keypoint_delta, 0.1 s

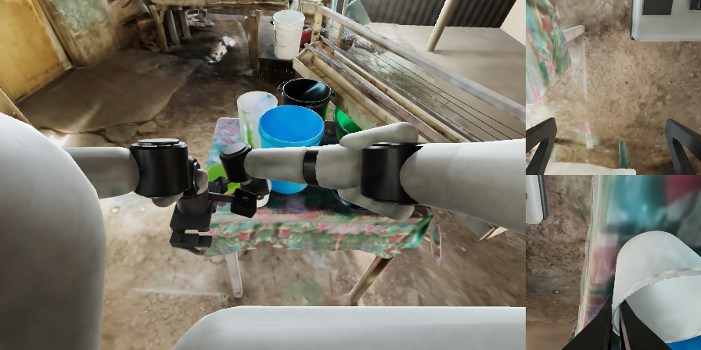R -7 565 462, 22 97 11, -18 -7 98, 5. L -119 454 283, 0 100 0, -1 0 -100, 89. Base. Camera 625, 0 72 69, 100 0 0

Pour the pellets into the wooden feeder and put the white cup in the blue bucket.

R500498500500500505501501496 B500500500
